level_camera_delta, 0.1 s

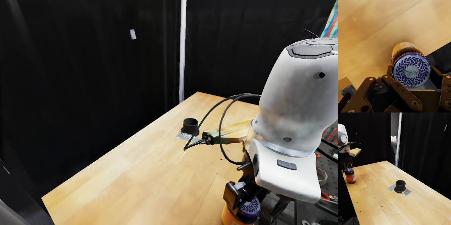R 180 356 177, 0 100 0, 94 0 34, 66. Camera 478, -1 50 87, 100 1 0

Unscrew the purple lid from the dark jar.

R501511498500500500460
